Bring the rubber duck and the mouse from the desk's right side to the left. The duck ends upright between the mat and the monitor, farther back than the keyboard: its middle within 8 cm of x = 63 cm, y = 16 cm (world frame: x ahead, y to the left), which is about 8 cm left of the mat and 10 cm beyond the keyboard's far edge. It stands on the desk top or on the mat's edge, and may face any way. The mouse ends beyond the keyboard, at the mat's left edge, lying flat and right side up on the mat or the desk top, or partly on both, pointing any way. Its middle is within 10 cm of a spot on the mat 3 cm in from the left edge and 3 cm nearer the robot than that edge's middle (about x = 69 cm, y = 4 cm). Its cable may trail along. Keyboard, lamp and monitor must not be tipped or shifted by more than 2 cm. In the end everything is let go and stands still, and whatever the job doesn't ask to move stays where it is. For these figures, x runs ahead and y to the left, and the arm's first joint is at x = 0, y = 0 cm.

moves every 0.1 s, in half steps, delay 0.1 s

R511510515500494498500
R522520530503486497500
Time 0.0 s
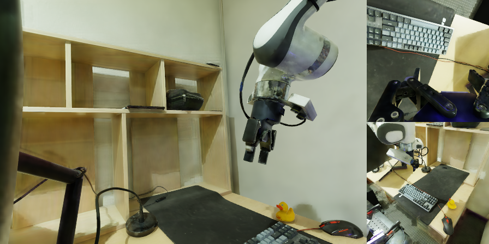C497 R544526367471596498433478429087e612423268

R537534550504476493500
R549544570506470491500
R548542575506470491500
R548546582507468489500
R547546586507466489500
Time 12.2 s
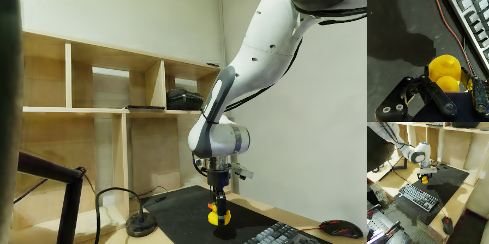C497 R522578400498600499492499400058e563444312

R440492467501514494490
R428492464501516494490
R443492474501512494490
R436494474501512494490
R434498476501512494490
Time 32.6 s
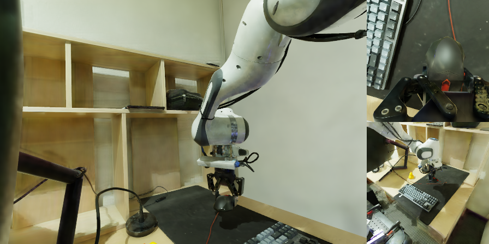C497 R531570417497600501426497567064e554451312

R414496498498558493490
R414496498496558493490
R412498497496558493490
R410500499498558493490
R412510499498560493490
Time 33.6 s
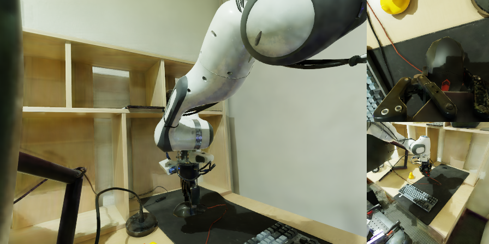C497 R499574412498600501476498597064e541462308

R470568505497510495490
R476566506497506495490
R481554510499504498490
R484548515
R488540516
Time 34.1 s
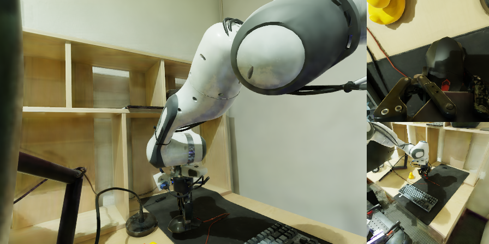C497 R496585411500600500478500598064e537470310

R490534516
R490528514
R488526514
R488526514
R489526512
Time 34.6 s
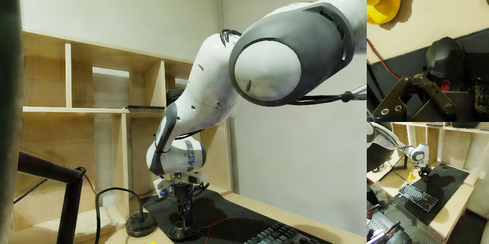C497 R496590411500600500478500598064e537473311

R491528512
R491524512
R491518512
R491512512
R489508512
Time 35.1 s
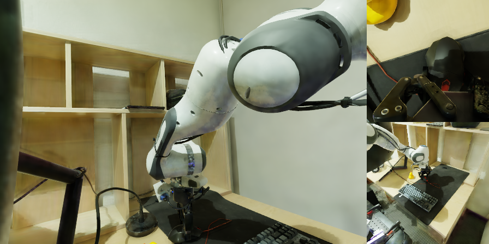C497 R496592411500600500478500598064e536474312

R489506512
R491506510
R496506507
R500504502
hold
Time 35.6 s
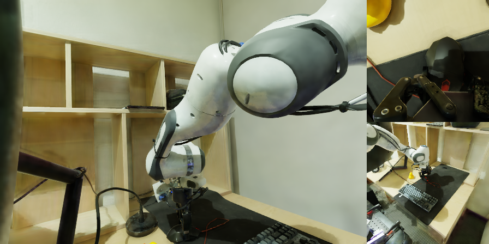C497 R494593413499600501479499598064e536476313

R503502497
R503502495
R503502495
R503502495
R503502495
R503502495
R503502495
R503502495
R503502495499500498524
R503502495499500498524
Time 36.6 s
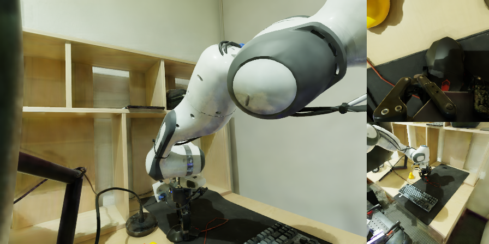C497 R494593413499600501480499598064e536476313

R503502497499500498524
R502500500500500498518
R499496506502500500508
R496492507
R497492505
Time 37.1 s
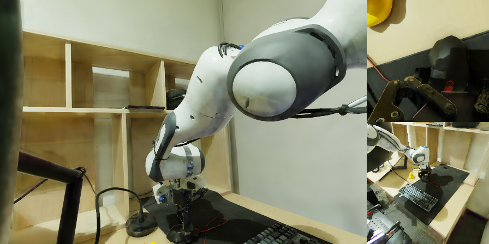C497 R495594412501600499480501598087e536477313

R497492505
R501494504
R501496502
R503498503
R503498503
R501476502
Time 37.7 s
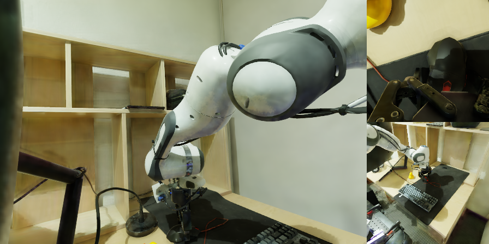C497 R494594412500600499480501598087e536476313

R502454500
R500414498
R498382491
R497362485
R499356477
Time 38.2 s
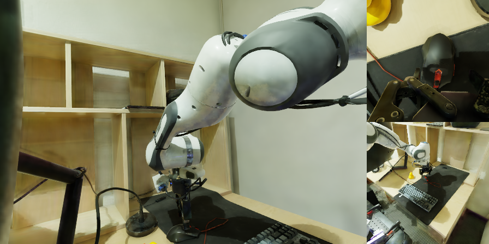C497 R494580416501600502479498598087e538471312

R500380473
R502408474
R505450472
R506482475
R506500475
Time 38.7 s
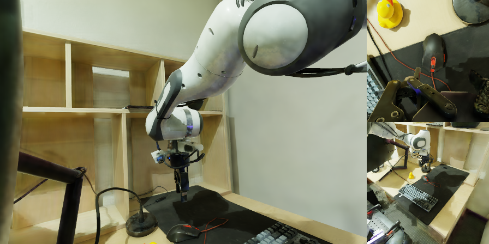C497 R494562416499600502480498598087e542463309

R506506477
R504504476
R503502478
R502500482
R501498486
